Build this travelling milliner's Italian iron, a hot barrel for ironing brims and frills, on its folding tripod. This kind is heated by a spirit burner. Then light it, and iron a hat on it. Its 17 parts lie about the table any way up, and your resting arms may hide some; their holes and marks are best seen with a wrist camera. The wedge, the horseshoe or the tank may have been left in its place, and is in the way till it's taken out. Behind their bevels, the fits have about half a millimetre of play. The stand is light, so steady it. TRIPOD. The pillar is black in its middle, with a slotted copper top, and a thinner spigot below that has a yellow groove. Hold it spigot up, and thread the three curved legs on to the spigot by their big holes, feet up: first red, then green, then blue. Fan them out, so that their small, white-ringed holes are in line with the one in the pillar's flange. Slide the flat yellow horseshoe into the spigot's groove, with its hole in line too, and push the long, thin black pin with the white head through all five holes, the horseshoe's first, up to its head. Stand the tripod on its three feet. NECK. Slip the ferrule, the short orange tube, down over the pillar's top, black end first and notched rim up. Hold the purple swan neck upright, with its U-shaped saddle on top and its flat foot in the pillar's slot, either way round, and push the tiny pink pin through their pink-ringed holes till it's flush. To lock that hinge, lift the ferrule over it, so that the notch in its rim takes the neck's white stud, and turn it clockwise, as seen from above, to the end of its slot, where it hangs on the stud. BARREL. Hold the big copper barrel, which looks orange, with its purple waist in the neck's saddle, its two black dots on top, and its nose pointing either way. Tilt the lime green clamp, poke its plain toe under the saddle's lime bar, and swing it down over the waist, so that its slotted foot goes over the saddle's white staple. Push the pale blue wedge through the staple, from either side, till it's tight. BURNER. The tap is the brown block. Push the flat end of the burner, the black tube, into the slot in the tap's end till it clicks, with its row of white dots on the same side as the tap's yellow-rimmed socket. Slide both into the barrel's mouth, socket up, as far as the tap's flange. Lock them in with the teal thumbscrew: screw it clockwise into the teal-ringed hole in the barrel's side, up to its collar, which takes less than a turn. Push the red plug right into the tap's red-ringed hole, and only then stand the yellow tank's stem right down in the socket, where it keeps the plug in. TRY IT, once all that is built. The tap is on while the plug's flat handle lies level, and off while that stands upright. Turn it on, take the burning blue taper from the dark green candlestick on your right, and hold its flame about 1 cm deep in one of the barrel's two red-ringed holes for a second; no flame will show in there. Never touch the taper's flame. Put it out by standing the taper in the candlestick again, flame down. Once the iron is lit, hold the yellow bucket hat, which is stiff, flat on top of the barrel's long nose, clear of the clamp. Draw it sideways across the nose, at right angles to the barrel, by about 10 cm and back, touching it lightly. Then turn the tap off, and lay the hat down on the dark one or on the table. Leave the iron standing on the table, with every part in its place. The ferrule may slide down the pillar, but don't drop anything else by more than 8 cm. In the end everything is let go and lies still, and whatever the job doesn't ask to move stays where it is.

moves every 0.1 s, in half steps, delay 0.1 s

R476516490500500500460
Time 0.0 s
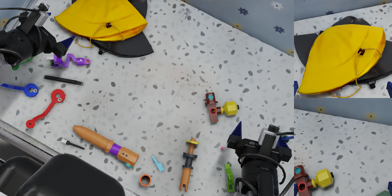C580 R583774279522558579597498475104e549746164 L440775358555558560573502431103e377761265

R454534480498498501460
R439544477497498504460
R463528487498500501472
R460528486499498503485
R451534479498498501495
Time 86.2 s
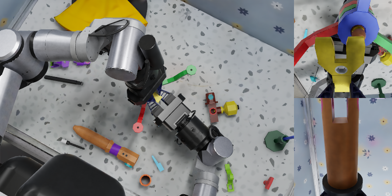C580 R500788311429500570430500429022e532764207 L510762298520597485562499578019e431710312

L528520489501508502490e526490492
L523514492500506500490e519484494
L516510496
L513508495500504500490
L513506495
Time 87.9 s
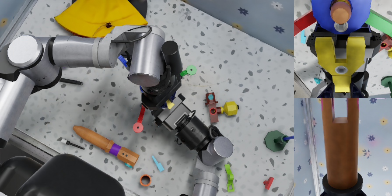C580 R500788311429500570430500429022e532764207 L517768294517597483570500571019e439710309

L492510509
L494508506
L497504504
hold
hold
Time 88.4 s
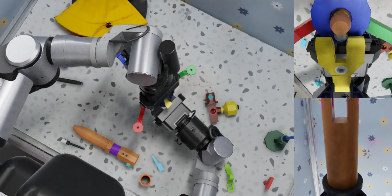C580 R500788311429500570430500429022e532764207 L516769295517597483571500571019e438710309

hold
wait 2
L500506500
L500510500
L499512498
L499510498
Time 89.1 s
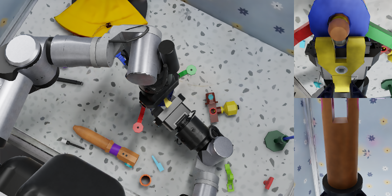C580 R500788311429500570430500429022e532764207 L516771296518597483570500571019e438711309

L499506498
hold
hold
hold
L497500502
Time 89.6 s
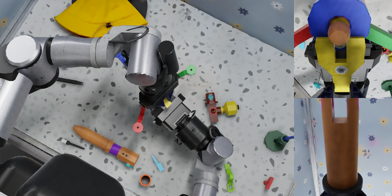C580 R500788311429500570430500429022e532764207 L516772296518597483571500571019e438712310

L492500507
L492500509
L490500510
L489498509
L489498509
L489498509
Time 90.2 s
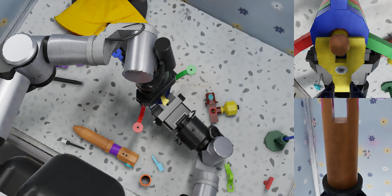C580 R500788311429500570430500429022e532764207 L514772298518597483571499571019e435712310

L490498510
L490498510
L490498510
L490498510
L490498510
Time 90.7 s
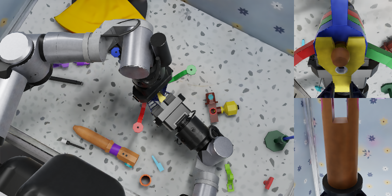C580 R500788311429500570430500429022e532764207 L512772300518597483571499571019e434712311

L494498506
L497498502
hold
hold
hold
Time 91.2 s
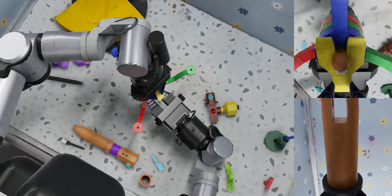C580 R500788311429500570430500429022e532764207 L511772301518597483571499571019e433712312

L499498503500500500514
L499498503500500500514
L501500502500500500511
L502500499
hold
hold
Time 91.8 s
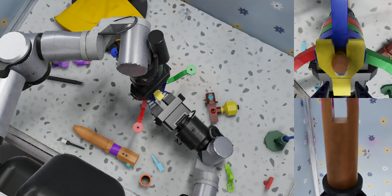C580 R500788311429500570430500429022e532764207 L511772301517597483571500571031e431711312

L486460503496502497500
L467420507494502497500
L453446501488502491508
L443492484483504487508
L430520478480504488500
L462510485489504492500
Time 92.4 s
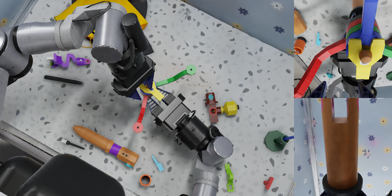C580 R500788311429500570430500429022e532764207 L499763300523593472573502569038e419711315

L463514487490500494500
L449518478487500489500
L433528478484498488500
L459516484489500492500
L460518486492498493500
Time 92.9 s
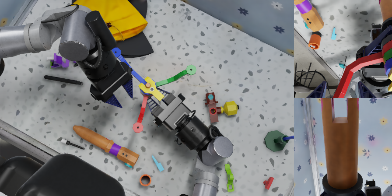C580 R500788311429500570430500429022e532764207 L487767295531587461573504568039e400718314

L450524480491494489500
L437534478490492490500
L461520483492496493500
L462522485495494496500
L452528484496490493500
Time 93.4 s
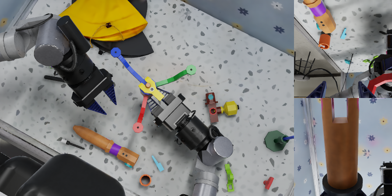C580 R500788311429500570430500429022e532764207 L476773292540581457570503571039e383721308

L439538477494488494500
L462524485495492496500
L462524485496492497500
L454530484500488496500
L441542476499486498500
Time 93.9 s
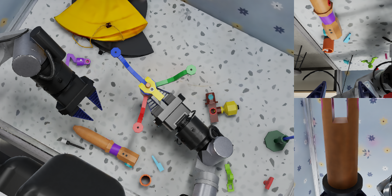C580 R500788311429500570430500429022e532764207 L464780288548578459563501577039e367719300

L463526484497492499500
L462526485498492501500
L455534486503488501500
L442546478502486503500
L464528486501492502500
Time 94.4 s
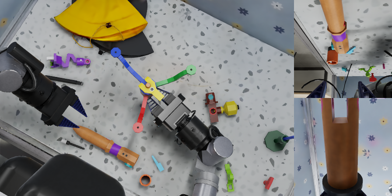C580 R500788311429500570430500429022e532764207 L451790284553578466554500584039e356711291

L464530486501492506500
L456538488506490506500
L443546477504488507500
L464530481500492504500
L465532483502494508500
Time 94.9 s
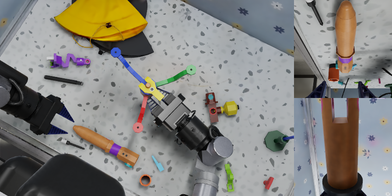C580 R500788311429500570430500429022e532764207 L442798281552581473547499588039e351704286

L458544487506492510500
L451548477504490511500e488498484
L467530482501494506500
L476522486500496504500
L478526494504494507500
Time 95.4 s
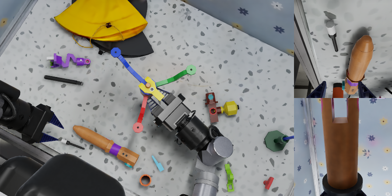C580 R500788311429500570430500429022e532764207 L432807278548585479542499591039e350703283

L475526489501494506500
L483518487500496504500
L484516493
L489512492501498502500
L488512495
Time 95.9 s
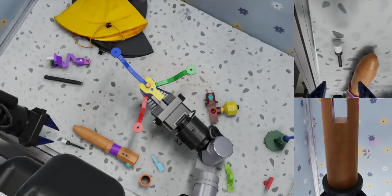C580 R500788311429500570430500429022e532764207 L427812277544588483539498592039e349704282

L491510492499498503500
L490510494
L492510493502498503500
L491510496
L499502494
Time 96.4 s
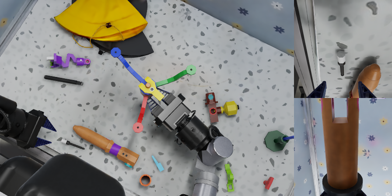C580 R500788311429500570430500429022e532764207 L425815276542589485537498593039e348706280

hold
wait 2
L511524496
L521542493
L520542495498498501500
L511524499
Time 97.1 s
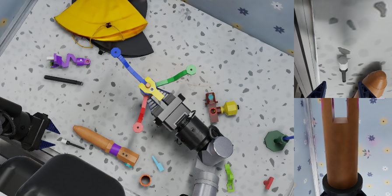C580 R500788311429500570430500429022e532764207 L427821274542589485537498593039e347713277

L509520500
L510522497
L510520497
L506518499
L506514499
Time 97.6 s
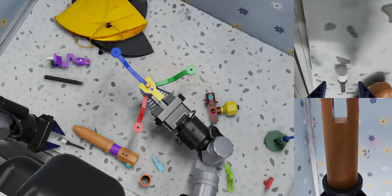C580 R500788311429500570430500429022e532764207 L430826274542589485536499593039e348721275

L503512498
L503512498
L503514498
L506512499
L504508500
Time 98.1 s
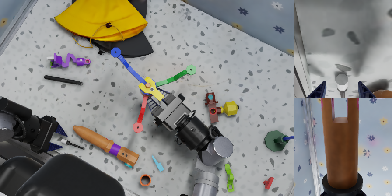C580 R500788311429500570430500429022e532764207 L432829273542589485536499593039e349725274

L500504500500500500462
L498502501500500500462
L500500500500500500477
L499500498500500500489
L499500498500500500489
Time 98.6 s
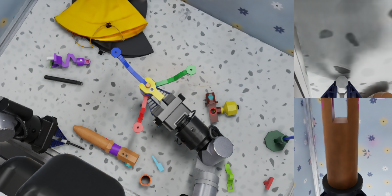C580 R500788311429500570430500429022e532764207 L432830273542589485536499593013e349723275

L499500498500500500489
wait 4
L498452505502502499490
L499404510503504498490
L497414536511516491490
L491448553518528487490
L484472569524528489490
L484480566524528489490
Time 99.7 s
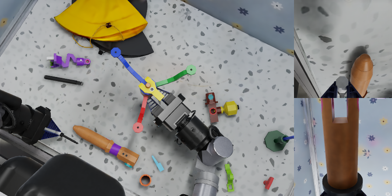C580 R500788311429500570430500429022e532764207 L429813282547588487551485585013e349706282

L484482564524528489490
L487482567524526489490
L492480564524526489490
L494478559525528491490
L498476554525526491490
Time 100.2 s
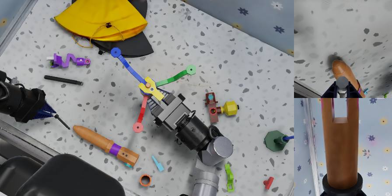C580 R500788311429500570430500429022e532764207 L427808295553585492568464564013e350700283

L503476551524526489490e491512484
L508476546524526489490e489520485
L512472546524526489490
L516470541524526489490
L520470539525526491490
